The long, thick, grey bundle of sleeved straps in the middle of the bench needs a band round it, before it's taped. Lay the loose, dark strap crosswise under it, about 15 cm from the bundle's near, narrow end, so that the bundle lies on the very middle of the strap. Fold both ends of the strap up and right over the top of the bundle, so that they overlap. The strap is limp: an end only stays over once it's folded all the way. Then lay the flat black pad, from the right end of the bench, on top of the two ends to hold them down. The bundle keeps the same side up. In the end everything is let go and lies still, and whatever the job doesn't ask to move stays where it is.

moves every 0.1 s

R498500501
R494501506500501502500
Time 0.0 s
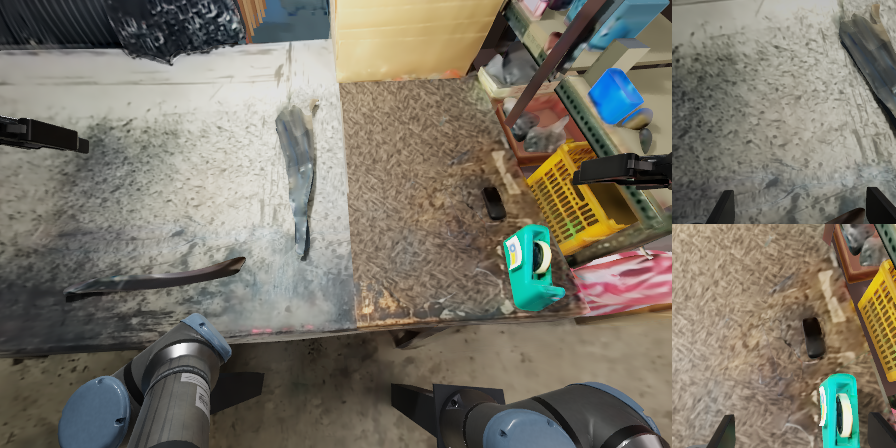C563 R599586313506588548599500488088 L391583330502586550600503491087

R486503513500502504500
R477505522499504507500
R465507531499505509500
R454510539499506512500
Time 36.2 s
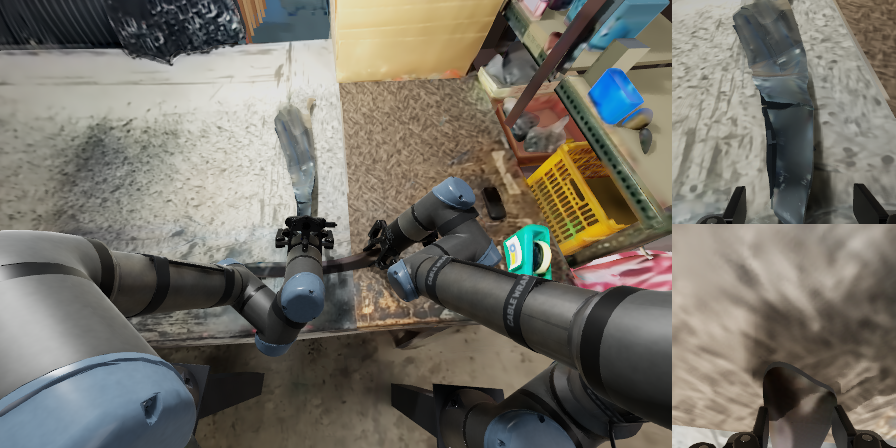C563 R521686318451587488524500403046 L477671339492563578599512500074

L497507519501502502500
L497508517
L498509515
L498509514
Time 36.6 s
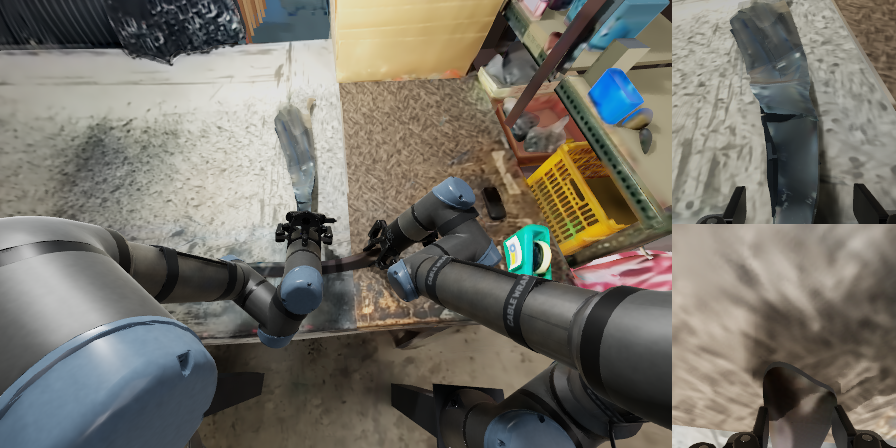C563 R521686318451587488524500403046 L476672343493562578599514499074

L498509512
L498508511
L498508510
L499507510
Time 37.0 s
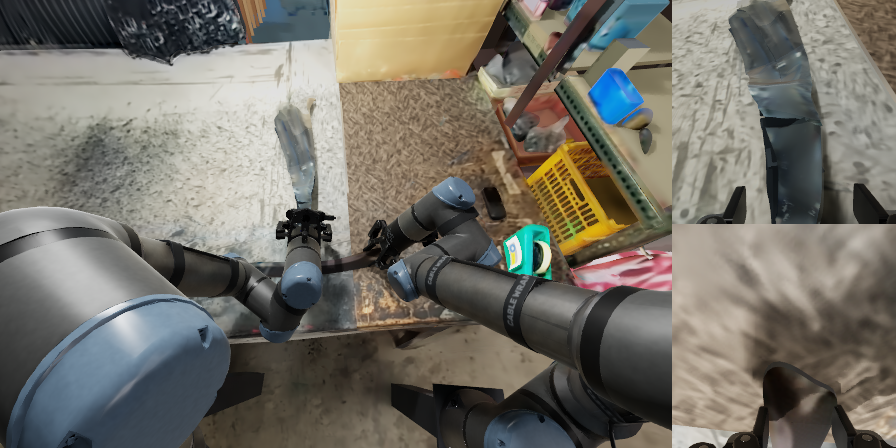C563 R521686318451587488524500403046 L476674345493562578599514499074

L499507509
L499506508
L499506507501500501500
L499505507
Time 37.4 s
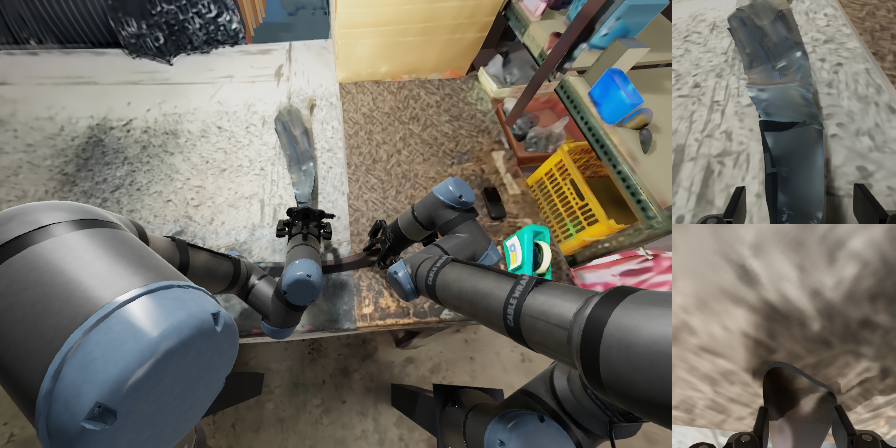C563 R521686318451587488524500403046 L476675347493562578599514498074

L499505506
L498504506
L498504505
L498504505
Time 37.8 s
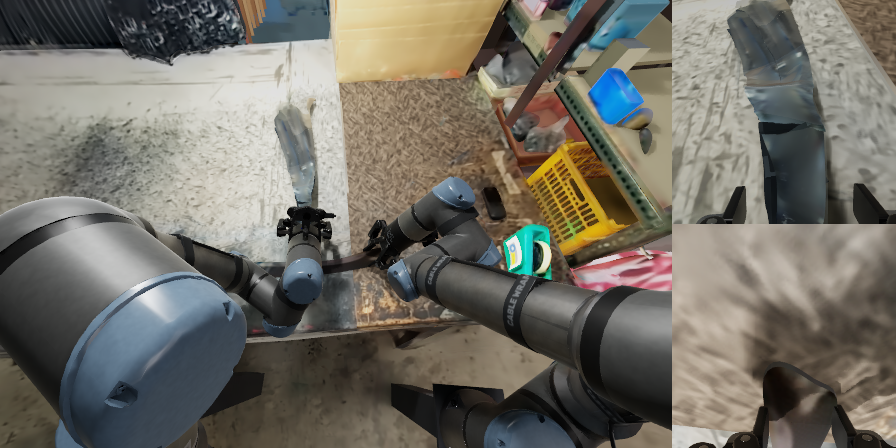C563 R521686318451587488524500403046 L476676348492561579599514499074

L499504504
L499503504
L499503504
L499503504
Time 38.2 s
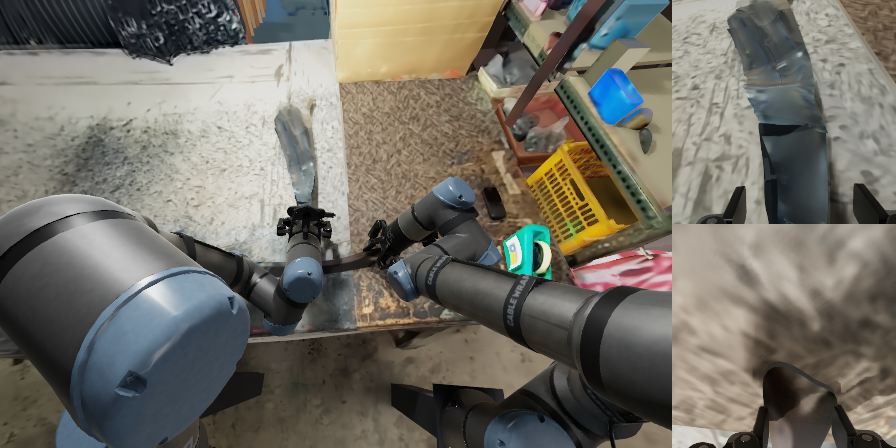C563 R521686318451587488524500403046 L476677349492561579599515499074

L499503504
L499504504
L499504504
L499504505
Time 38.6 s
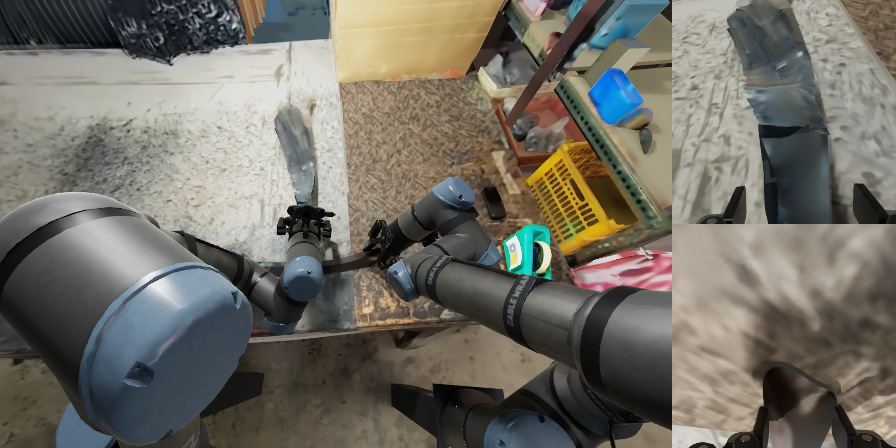C563 R521686318451587488524500403046 L475677350492561579599515499074

L500503504
L500502503
L500502502500501500460
L500501501500501500460
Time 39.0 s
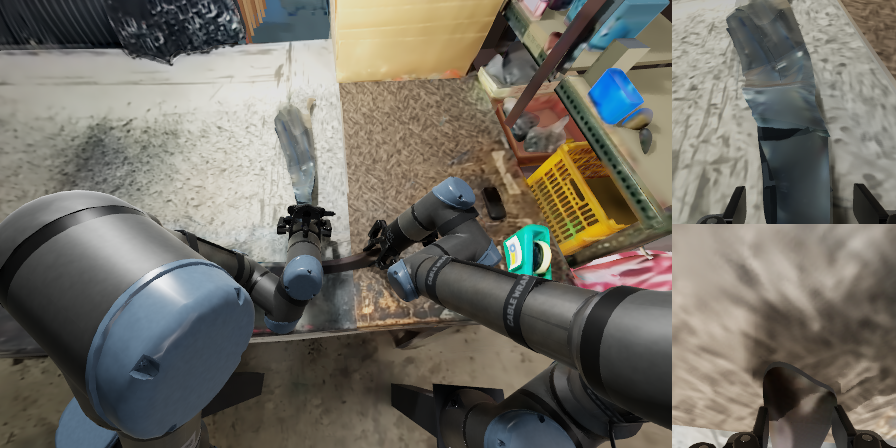C563 R521686318451587488524500403046 L476678350492561579599515498074

L499501501500501500460
hold
L499501500499500500460
L499501500499500500460
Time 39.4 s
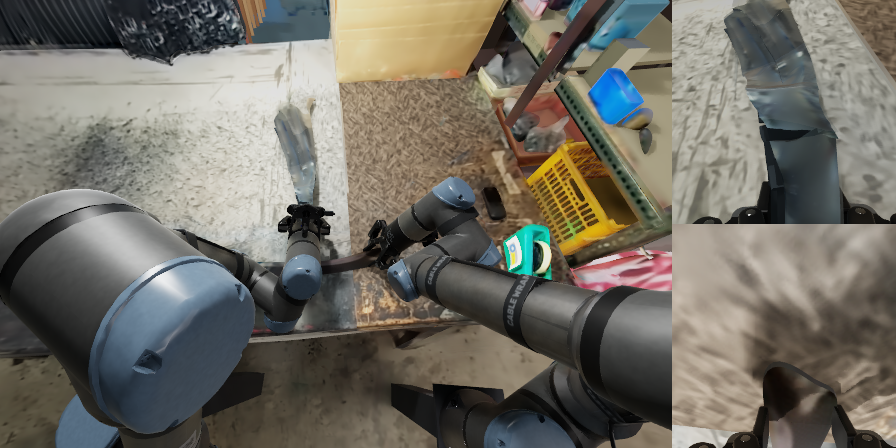C563 R521686318451587488524500403046 L476678351493561579599514498040

L499501500499500500460
L500500500500499500460
L500499500500499500460
hold
